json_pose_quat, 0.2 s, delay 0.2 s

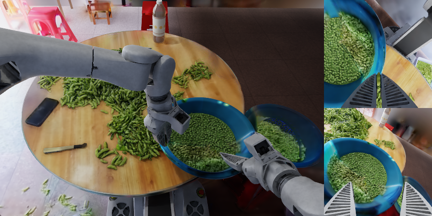R 363 -259 231, 76 2 -65, 34 -86 37, 119. L 413 -17 175, -3 -10 -99, -75 66 -4, 9. Camera 37 20 825, 63 -4 -77, -3 -100 3
{"right": {"position": [0.363, -0.259, 0.231], "rotation": [0.098, 0.877, 0.242, 0.404], "gripper": 0.119}, "left": {"position": [0.413, -0.017, 0.175], "rotation": [0.034, 0.410, -0.911, 0.038], "gripper": 0.009}}

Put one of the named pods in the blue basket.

{"left": {"position": [0.436, -0.069, 0.147], "rotation": [0.003, 0.289, -0.957, 0.026], "gripper": 0.007}}
